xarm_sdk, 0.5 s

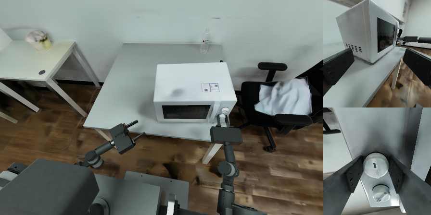R 603 -403 851, 99 12 0, -12 98 14, 39. L 457 73 874, 67 -75 0, -75 -67 0, 86. Base. Camera 129 -187 1642, 53 17 -83, 18 -98 -9
right.set_servo_cartesian([602.9, -402.8, 851.2, 91.3, 82.2, 98.3])
right.set_gripper_position(383)
left.set_servo_cartesian([457.4, 73.2, 873.6, -5.8, -89.9, 137.5])
left.set_gripper_position(850)
base.move(0.0, 0.0, 0.0)

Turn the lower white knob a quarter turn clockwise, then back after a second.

right.set_servo_cartesian([602.7, -402.2, 851.6, 90.2, 25.6, 97.3])
right.set_gripper_position(339)
left.set_servo_cartesian([457.4, 73.2, 873.5, -61.9, -89.9, 193.7])
